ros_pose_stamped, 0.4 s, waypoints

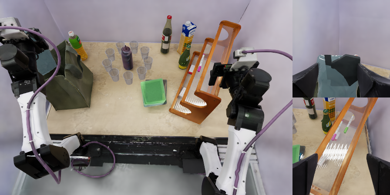R 254 -336 369, 97 -3 -24, 0 -100 9, 90. L 355 436 444, 93 32 16, 32 -95 -1, 67. Camera -144 -34 890, 46 1 -89, 2 -100 0
right_pose: {position: {x: 0.2543, y: -0.3356, z: 0.3687}, orientation: {x: 0.786, y: 0.027, z: 0.616, w: 0.037}}
right_gripper: {position: 0.0904}
left_pose: {position: {x: 0.3547, y: 0.4357, z: 0.4439}, orientation: {x: -0.640, y: -0.102, z: -0.751, w: 0.129}}
left_gripper: {position: 0.0672}

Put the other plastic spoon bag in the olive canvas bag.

left_pose: {position: {x: 0.3565, y: 0.4448, z: 0.4224}, orientation: {x: -0.625, y: -0.117, z: -0.758, w: 0.144}}
left_gripper: {position: 0.0604}
